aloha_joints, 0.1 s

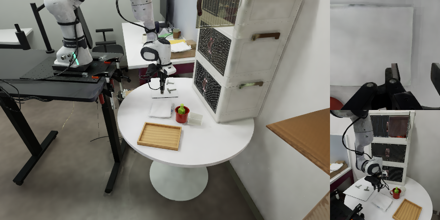R joints 2 56 -1 -117 9 171 -6, 517 7 117, -2 1 -100, 2 100 1, 41. Camera 607 -1105 830, -5 78 -62, 100 7 1
[0.042, 0.976, -0.021, -2.047, 0.158, 2.990, -0.104, 0.47]

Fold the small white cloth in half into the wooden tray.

[0.047, 1.013, -0.018, -2.007, 0.167, 3.004, -0.089, 0.46]
